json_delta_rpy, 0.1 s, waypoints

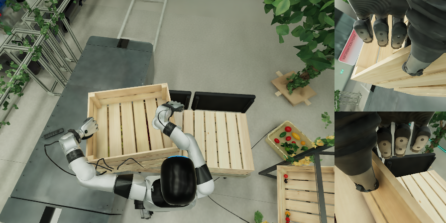R 378 -22 547, -2 4 -100, -87 49 4, 22, tips 9 -73 138, 10 -110 139, 14 -82 88, 27 -83 81, 44 -87 80. L 303 400 547, 43 37 -82, 56 -83 -9, 13, tips 10 85 133, 7 112 136, 12 85 87, 24 86 79, 40 92 76. Camera -87 26 1422, 48 -2 -88, -2 -100 1

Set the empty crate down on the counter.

{"right": {"position": {"x": 2.5, "y": -8.6, "z": 8.3}, "rotation": {"roll": -0.5, "pitch": -1.6, "yaw": 1.0}, "grip": 0.00, "thumb": {"thumb_x": -0.5, "thumb_y": 1.8, "thumb_z": 0.5}, "index": {"index_x": 0.0, "index_y": -0.2, "index_z": 0.1}}, "left": {"position": {"x": 10.0, "y": -6.4, "z": 13.3}, "rotation": {"roll": 1.4, "pitch": -2.8, "yaw": 0.9}, "grip": 0.00, "thumb": {"thumb_x": 0.0, "thumb_y": -0.1, "thumb_z": 0.1}, "index": {"index_x": 0.0, "index_y": 0.5, "index_z": 0.2}}}
